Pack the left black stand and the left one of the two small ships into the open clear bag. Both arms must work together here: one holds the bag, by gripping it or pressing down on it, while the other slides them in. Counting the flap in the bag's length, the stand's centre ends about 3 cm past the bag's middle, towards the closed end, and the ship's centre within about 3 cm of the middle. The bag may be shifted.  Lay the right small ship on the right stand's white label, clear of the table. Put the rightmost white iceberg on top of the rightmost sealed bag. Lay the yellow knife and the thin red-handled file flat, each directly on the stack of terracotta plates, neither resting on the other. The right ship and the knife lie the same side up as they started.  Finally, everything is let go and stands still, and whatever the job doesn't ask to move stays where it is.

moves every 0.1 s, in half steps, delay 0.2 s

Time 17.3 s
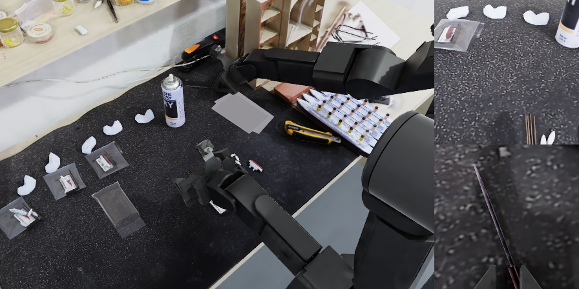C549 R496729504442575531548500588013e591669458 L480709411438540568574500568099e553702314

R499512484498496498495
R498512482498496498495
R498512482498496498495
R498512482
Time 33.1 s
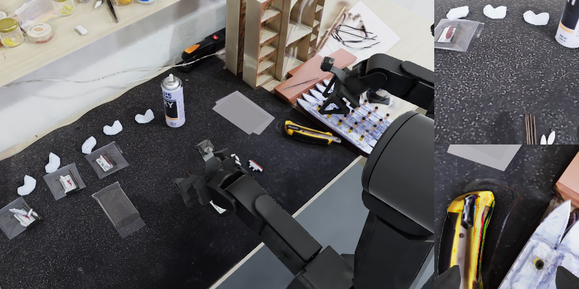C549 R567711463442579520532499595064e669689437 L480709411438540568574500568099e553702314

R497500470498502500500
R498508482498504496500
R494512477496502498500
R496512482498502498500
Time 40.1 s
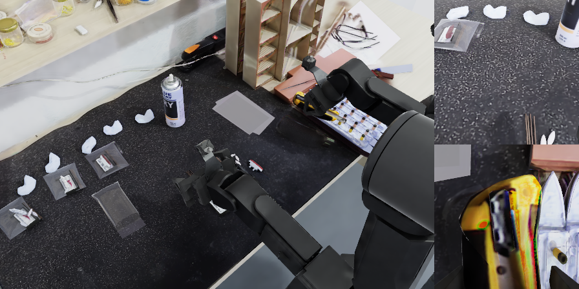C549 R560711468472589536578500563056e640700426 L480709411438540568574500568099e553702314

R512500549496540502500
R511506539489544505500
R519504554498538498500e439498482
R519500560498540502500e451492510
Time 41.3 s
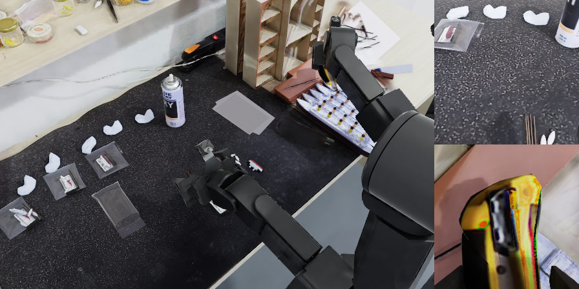C549 R576708503507588546598501482056e611698424 L480709411438540568574500568099e553702314

R528518565494536497500
R530516567494536495500e455466548
R536514570494536495500e459460555
R528518565494538501500
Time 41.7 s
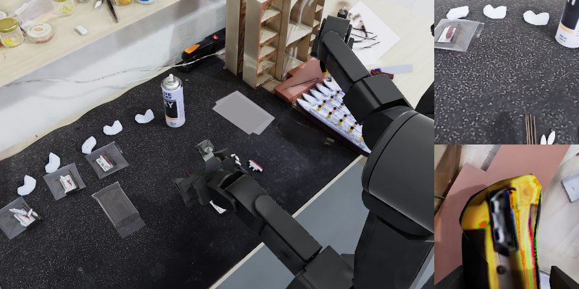C549 R581710515519589542590501456056e604692433 L480709411438540568574500568099e553702314

R527522561494534499500
R527524555492528499500
R518522540492520497500
R506530521494510497500
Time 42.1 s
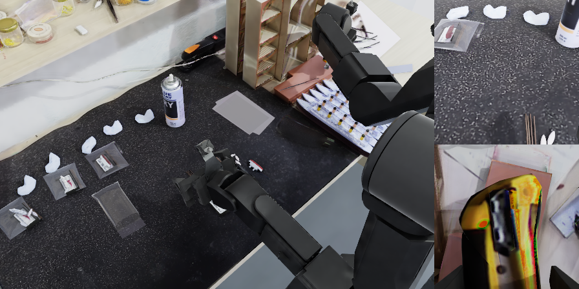C549 R588712527528590535575502434056e599685443 L480709411438540568574500568099e553702314

R499536508
R502536502494502497500
R504528504
R501518506
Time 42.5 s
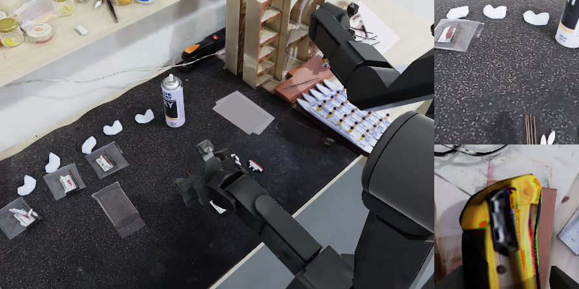C549 R589718530530590532572500430056e598682449 L480709411438540568574500568099e553702314

R501508506
R500510504
R500512504
R500514504
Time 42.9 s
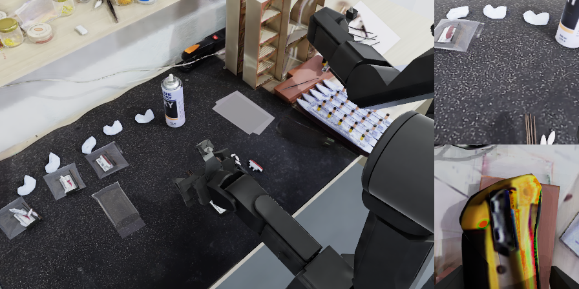C549 R589721530531590531571500430056e598681449 L480709411438540568574500568099e553702314

R500516502
R500510502e509498511
R502504504e511498511
R505498507
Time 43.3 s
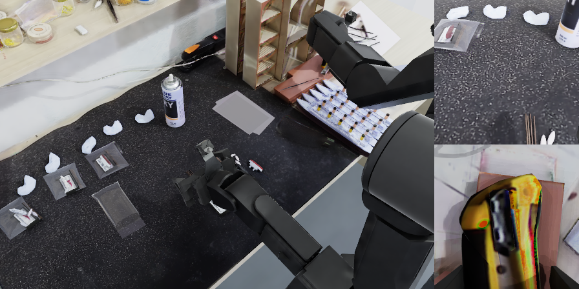C549 R589723530530590531571500430056e598681449 L480709411438540568574500568099e553702314

hold
hold
hold
hold
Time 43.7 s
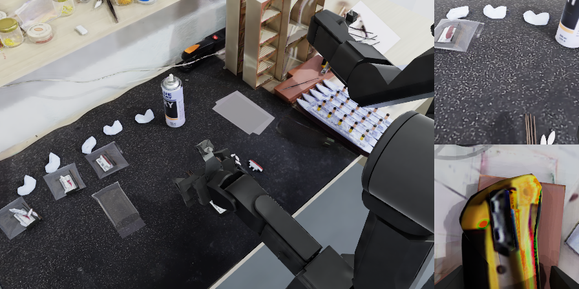C549 R589723531530590531571500430056e599681450 L480709411438540568574500568099e553702314

hold
hold
hold
hold
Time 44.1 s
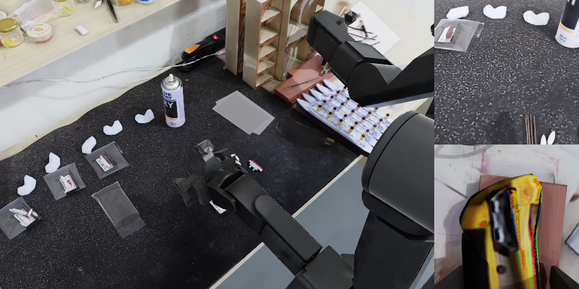C549 R589723531531590531571500430056e599681450 L480709411438540568574500568099e553702314

hold
R500500500500502500514
R500500500500502500512
R498500500500500502508
hold
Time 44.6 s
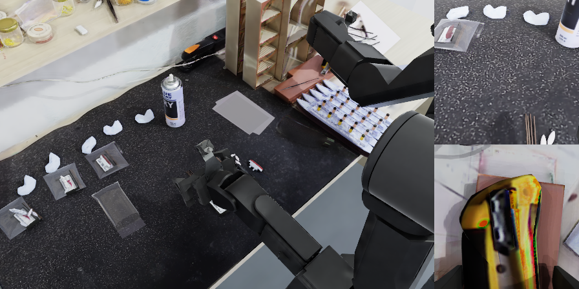C549 R589723531531590530571499430067e599681450 L480709411438540568574500568099e553702314

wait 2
R498468498502498500500
R494440495
R497442506508498499500
R486464481510482499495
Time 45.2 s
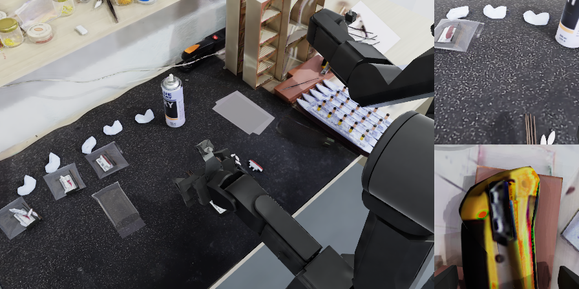C549 R588720530530591528572498430067e600682450 L480709411438540568574500568099e553702314

R474472453512468497495
R468480437516466497490
R456486434514462499490
R459478440516462499490
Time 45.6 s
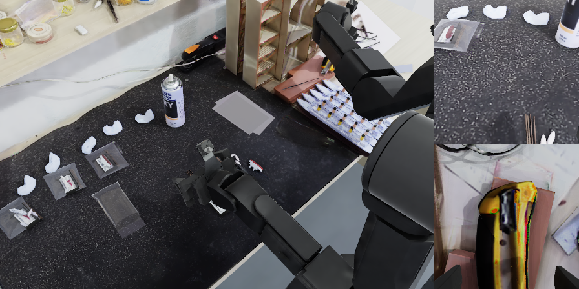C549 R586713525526588540583501444059e603688442 L480709411438540568574500568099e553702314

R467478443518466500490
R461482438516464501490
R458484434514462501490
R462482436514464501490
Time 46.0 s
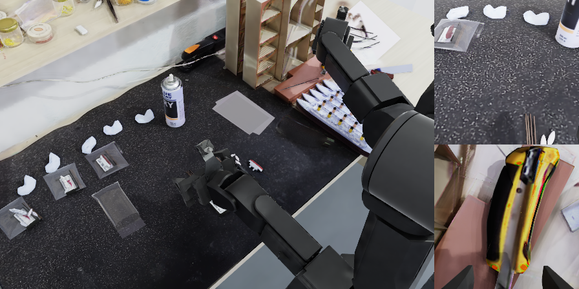C549 R579710515515583554595503469041e608695429 L480709411438540568574500568099e553702314

R464482436514464499490e553522465
R464482436514462499490e558520475
R467482441514460497490
R479482446514464501490
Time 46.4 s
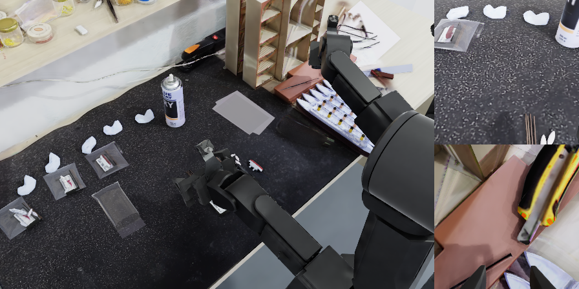C549 R569708502499578563600504497025e616700421 L480709411438540568574500568099e553702314

R473482443512462503490
R477484442512462501492e563508494
R479484444512462501494e566504502
R481486444510462501495
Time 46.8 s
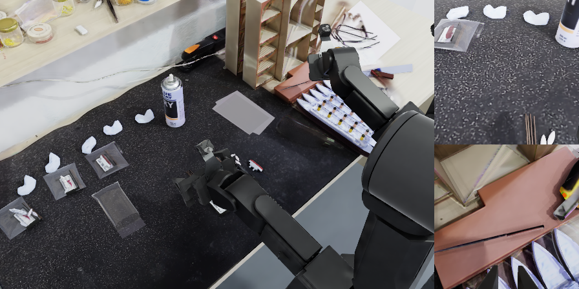C549 R564706493484574566598504520011e625702417 L480709411438540568574500568099e553702314

R479488442508462505495
R481488440508460505500 L483504488498502498480
R489490443508462503500 L468506475496504496480
R489490445506462505500 L447506459492502499490
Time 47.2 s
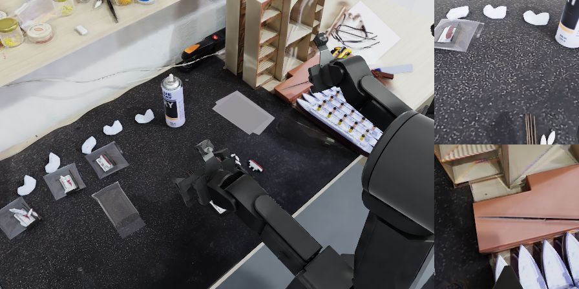C549 R559704481462569562587503550000e638703417 L481709411439540569575498567089e551701313

R485490442504462504505 L442508459492500499500
R491490447506462505500 L447508465492502497500
R489492445503462506500 L447508467492502497500
R493494445504462502500 L443508463492502497500
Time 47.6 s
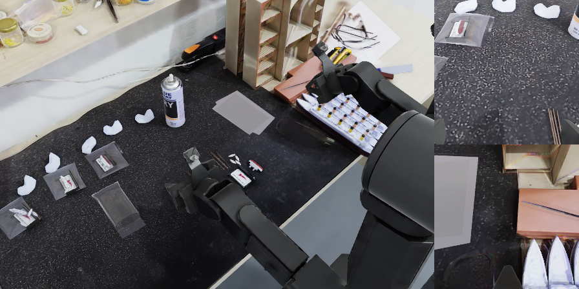C549 R555703471444566551569504572000e648701420 L473710404443544569576499564077e545699308

R489494443504460504500 L443508463492502497500
R489492445506462505500 L443510463492502497500
R493496445504462502500 L445510463494502495500
R489496441502460504500 L443508461492502497500
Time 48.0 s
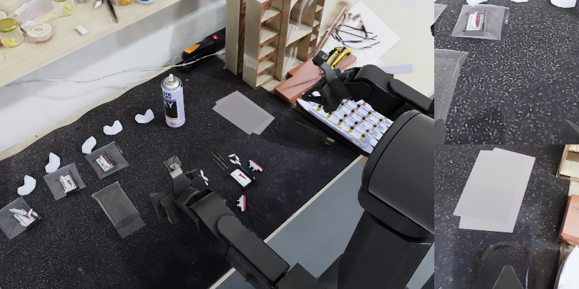C549 R552702462431563535547502588000e656698425 L464712398446549569579499562077e538696304

R491494445504462504500 L443508461492502497500
R495494465502478502500 L460504474
R495494469502482502500 L464504477496498498500
R489490465501476506500 L470506479496500498500
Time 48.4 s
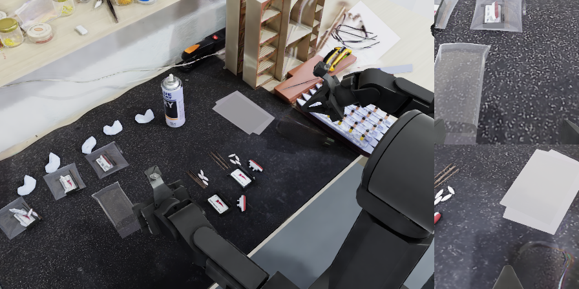C549 R550703452423561518525502597000e661695430 L456713392449552568580500560077e531692300

R491492467504476504500 L460502474494500499500
R495494486504486502500 L468500481
R493496483500488502500 L473498486
R494498481500486502500 L479502488498500498500
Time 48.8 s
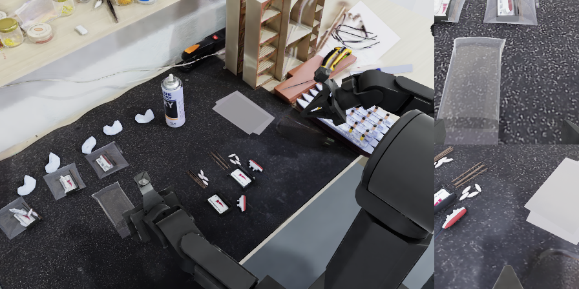C549 R549701447420559509512501599000e663694433 L453714389451555568581500559077e529690298

R494500481502486500500 L475500484
R495504486502490498500 L471496485
R495504486500490500500 L475498486498500500500
R495504484498488500500 L477500486
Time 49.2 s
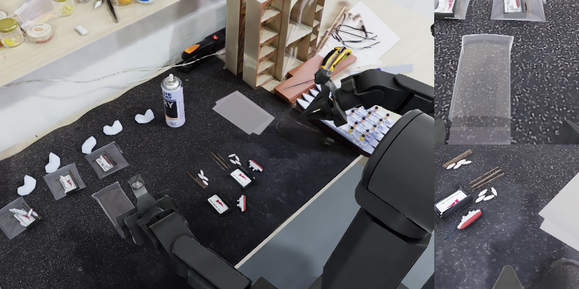C549 R548700443418558502502500600000e663693436 L450715387452556567581500558077e526689298

R497506492500490498500 L477498488
R498506498 L483496492
R498506500 L486494497
R500506498 L488494497
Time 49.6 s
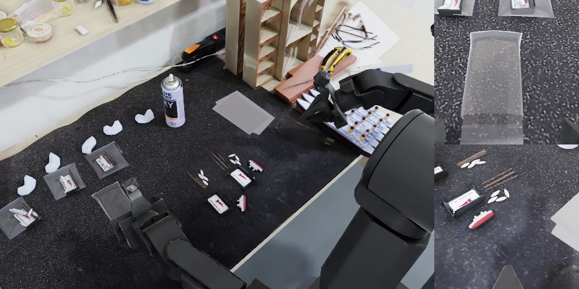C549 R547700441418557497496500600000e662692437 L449716386453557567582500558077e525688297

R500506498 L488494495
R500506498 L488494497
R500504498 L488494497
L490496497
L496498498
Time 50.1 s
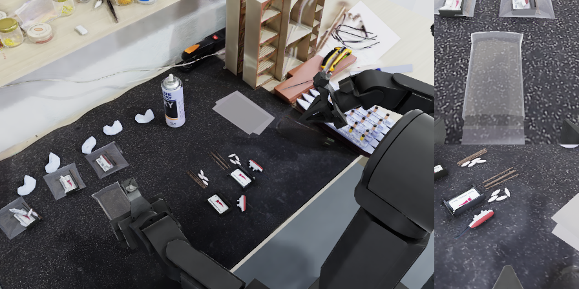C549 R547701441418558496496500600000e662692438 L448715386453557567582500558077e524688297

hold
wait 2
L487522509
L478540518
L478548520
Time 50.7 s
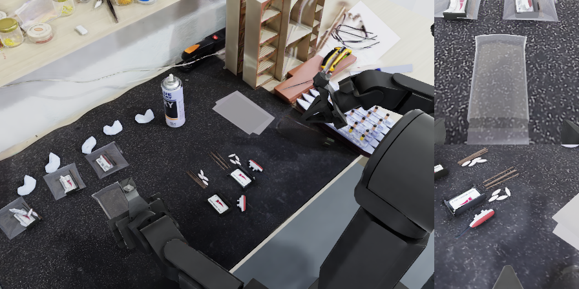C549 R547701441418558496496500600000e662692438 L446715386452556568581500558077e523688298

L492546521
L496542518
L500536518
L504530518
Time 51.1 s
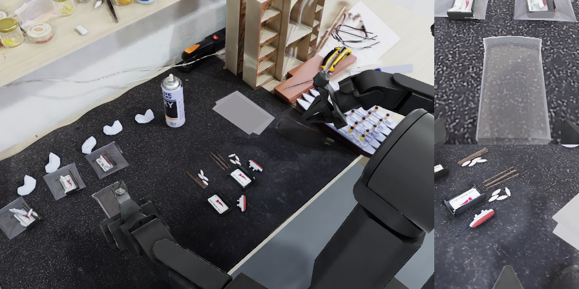C549 R547701441418558496496500600000e662692438 L441721388451556567581501559077e520688301

L508526519
L510524521
L510524521
L510524521
